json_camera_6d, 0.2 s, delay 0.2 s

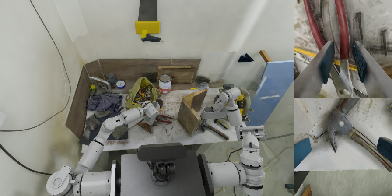R 456 179 1214, 1 58 81, 100 -5 2, 94. L 77 166 1316, 26 39 88, -43 87 -26, 26. Camera 1203, -2 -56 -83
{"right": {"position": [0.456, 0.179, 1.214], "rotation": [-0.050, -0.811, 0.582, 0.999, -0.048, 0.018], "gripper": 0.094}, "left": {"position": [0.077, 0.166, 1.316], "rotation": [0.865, 0.311, -0.394, -0.429, 0.865, -0.260], "gripper": 0.026}}

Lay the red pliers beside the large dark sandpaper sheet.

{"right": {"position": [0.454, 0.180, 1.214], "rotation": [-0.050, -0.811, 0.582, 0.999, -0.048, 0.018], "gripper": 0.094}, "left": {"position": [0.077, 0.167, 1.319], "rotation": [0.863, 0.314, -0.397, -0.433, 0.863, -0.259], "gripper": 0.025}}
